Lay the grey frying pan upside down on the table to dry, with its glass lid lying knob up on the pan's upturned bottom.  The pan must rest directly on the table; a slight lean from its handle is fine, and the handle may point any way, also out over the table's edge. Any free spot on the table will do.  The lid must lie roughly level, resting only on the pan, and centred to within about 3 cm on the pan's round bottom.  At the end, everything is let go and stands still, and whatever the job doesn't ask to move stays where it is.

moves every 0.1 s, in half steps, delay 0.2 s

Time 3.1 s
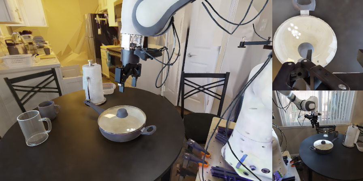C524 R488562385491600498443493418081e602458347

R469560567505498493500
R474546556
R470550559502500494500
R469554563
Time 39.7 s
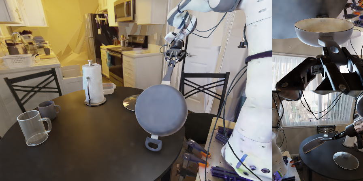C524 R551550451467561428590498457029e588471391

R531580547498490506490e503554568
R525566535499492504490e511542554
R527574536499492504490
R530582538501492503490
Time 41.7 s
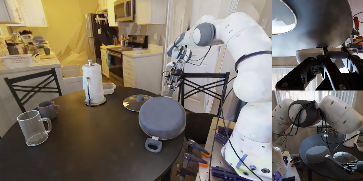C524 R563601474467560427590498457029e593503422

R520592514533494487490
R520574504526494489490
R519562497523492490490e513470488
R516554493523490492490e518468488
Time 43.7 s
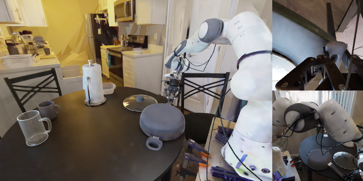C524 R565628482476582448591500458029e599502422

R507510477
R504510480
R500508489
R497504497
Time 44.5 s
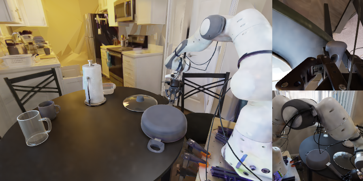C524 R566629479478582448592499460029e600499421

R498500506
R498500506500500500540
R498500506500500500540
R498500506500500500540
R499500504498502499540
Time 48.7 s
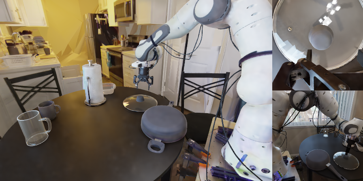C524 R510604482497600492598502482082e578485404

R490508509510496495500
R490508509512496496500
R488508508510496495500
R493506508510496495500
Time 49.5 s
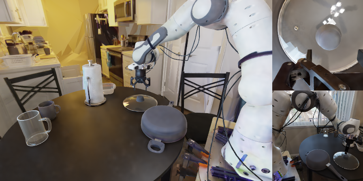C524 R506606482499600497599501484082e575486403

R503502508505496498500
R502502507
hold
hold
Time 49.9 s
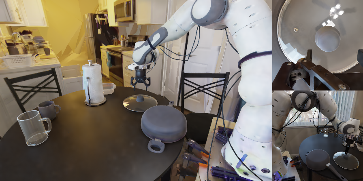C524 R506606483500600498599500485082e575486403

hold
hold
hold
R498528499
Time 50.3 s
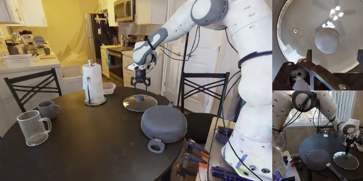C524 R506607483500600499599500486082e575486403

R496550500
R493564502
R496554500
R495546502
R496534505
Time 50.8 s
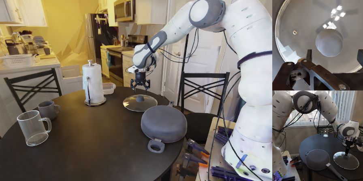C524 R506613483500600499599500486082e574488405

R497528507
R497524507
R497522507
R497520507
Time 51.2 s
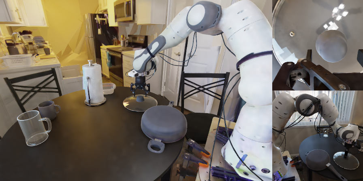C524 R506619482499600499599500486082e573491407

R496520509
R496520509
R496518509
R496512509
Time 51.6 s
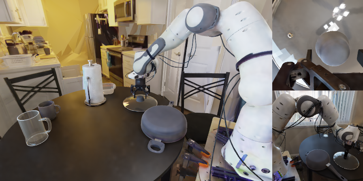C524 R506622482499600499599500486082e573493408

R496506509
R496502509
R496498509
R496500509
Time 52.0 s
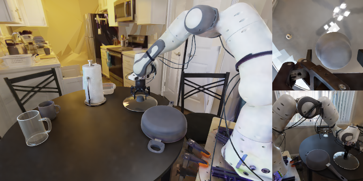C524 R506624482499600499599500486082e572494408

R498500506
hold
hold
R503500497
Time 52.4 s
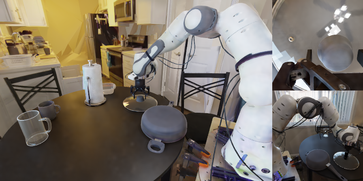C524 R505624484499600500599501486082e572494408

R503500497
R503498497
R503498497
R503498497
hold
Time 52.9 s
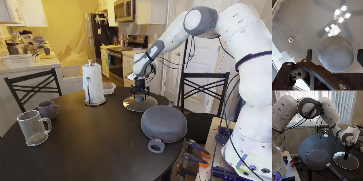C524 R505624484499600500599501486082e572495409

hold
hold
hold
R500498500500500500460
R500498500500500500460
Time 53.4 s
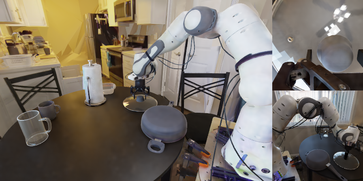C524 R506624484500600499599500486082e572495409

R500498500500500500460
R500498500500500500460
R500498500500500500460
R498498499500500500460
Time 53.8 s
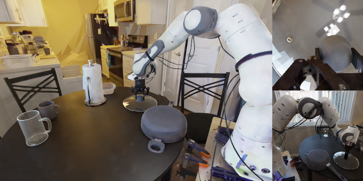C524 R506624484500600499599500486056e572495409

R498498499500500500460
R498498499500500500460
hold
hold
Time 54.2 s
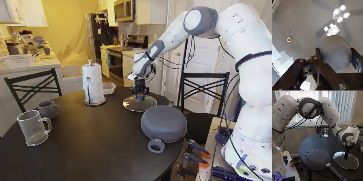C524 R506624484500600499599500486055e572494409

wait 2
R498478499
R498460499
R500430500
R500402500
R497370501
R498348499
R504336484
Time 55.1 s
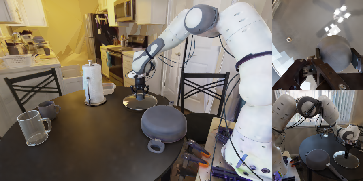C524 R506619484501600499599498486055e572492407

R510332469
R523370440
R535410417500502506490
R546446400
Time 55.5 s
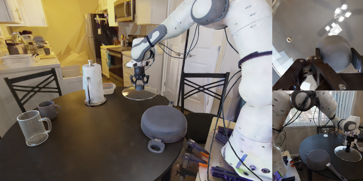C524 R505599484502600500599498486055e575484401

R552470389
R551478391500502506490
R552480394502502507490
R551478398503502508490
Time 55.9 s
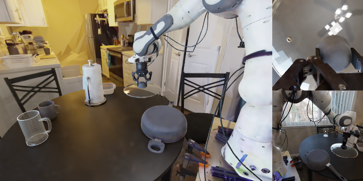C524 R510592472504600499599496486055e580475392

R550476399505502509490
R550474399505502510490
R550472399505502510490
R549472401505502509490
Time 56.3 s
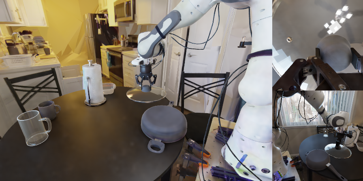C524 R516592457504600497599496486055e584468383

R551472404507502509490
R551474404507502509490
R550474406507502509490
R550474406508502507490
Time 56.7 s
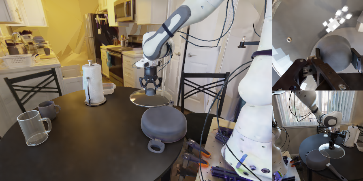C524 R522592443504600496599496486055e589463372

R549474408508500507490
R547476409509500510490
R544476410509500510490
R542494415509498510490
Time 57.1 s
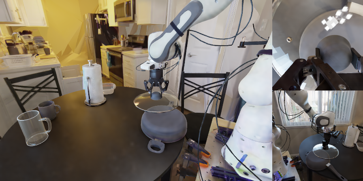C524 R528592428504600496599495485055e594459361

R538510425509498510490
R534522436509498510490
R524514460509498510490
R513518484507498509490
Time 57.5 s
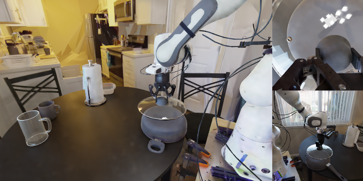C524 R534594415504600496599496485055e599458350

R504518501507500509490
R496520509507500509490
R491524512507500509490
R491524512505500509490
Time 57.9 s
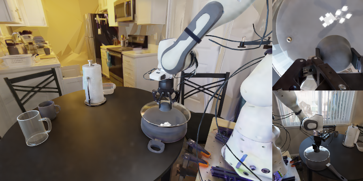C524 R538599410503600497599496485055e599458348

R490522513506500507490
R492518514504500506490
R493514517506500507490
R495514517507500505490
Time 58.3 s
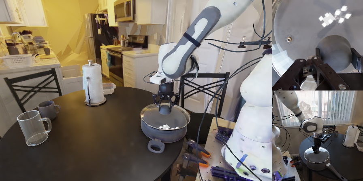C524 R537603409502600497599497485055e598458351

R496514516505500504490
R499512513505500504490
R497506512505500504490
R498502510505500504490
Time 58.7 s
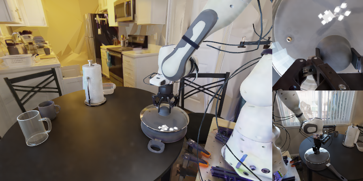C524 R537606410501600497599498485056e596458354

R498500510506500502490
R497500512506500502490
R497498512505500504490
R498498510505500504490
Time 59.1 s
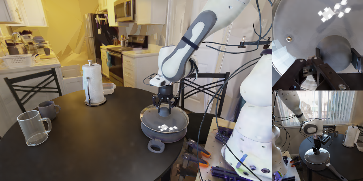C524 R537606410501600497599498485055e596458354

R501498509
R502496507
R500496504
R501496503
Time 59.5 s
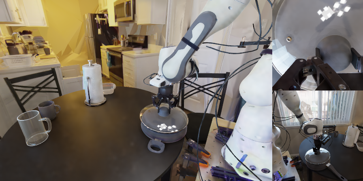C524 R536607411500600499599499485055e595458355

hold
hold
hold
R500496500500498500526
R500496500500498500526
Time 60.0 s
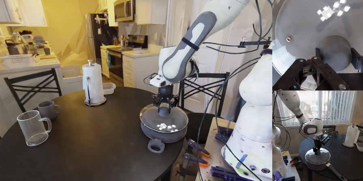C524 R536607411500600499599500485055e595458355

R500496500500498500526
R503500497500500500518
R506506491496500499508
R506510490
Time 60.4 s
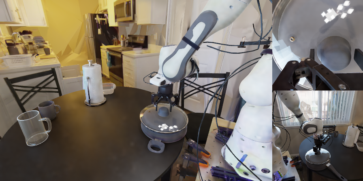C524 R536605413499600501599501485077e596458354

R506512490
R504510491
R500508494
R499506497
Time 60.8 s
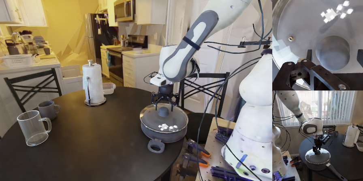C524 R537605412499600501599501486081e596458353

R496504499
R496504500
R496454500
R495406502
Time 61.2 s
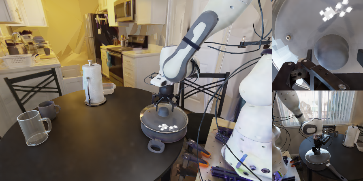C524 R537606411500600500599500485081e596458353

R493360506
R495330507506500502500
R501320503507500503500
R505320498507500503500
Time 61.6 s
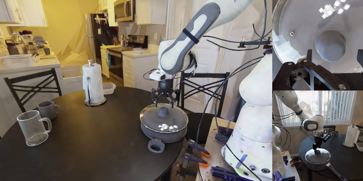C524 R536597411501600496599499485081e600458347

R506372496506500502500
R506424496e544512455
R505470498
R507492498
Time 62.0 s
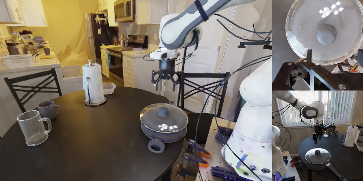C524 R536573412500600499599500486081e609460332

R506498502
R506500502
R506500502
R506500502
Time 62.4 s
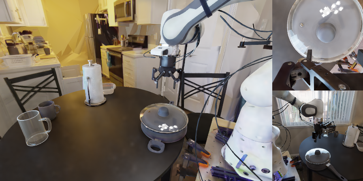C524 R536571411499600499599500486081e611460330

R506500502
R506500502
hold
hold
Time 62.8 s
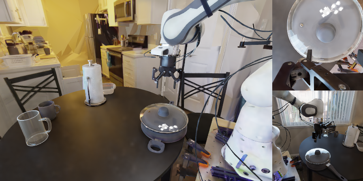C524 R536571411499600499599500486081e612460330

hold
hold
hold
hold
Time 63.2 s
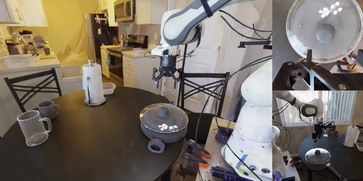C524 R536571411500600499599500486081e612460330

hold
hold
hold
hold
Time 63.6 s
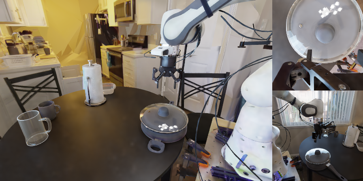C524 R536571411500600499599500485081e612460330

hold
hold
hold
hold
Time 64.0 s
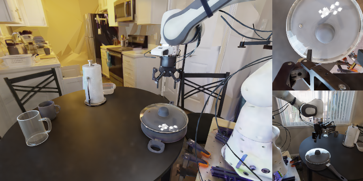C524 R536571411500600499599500485081e612460330

hold
hold
hold
hold
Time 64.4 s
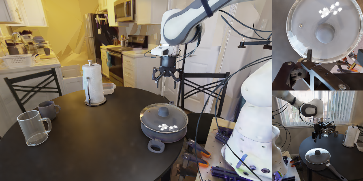C524 R536571412500600499599500485081e612460330

done
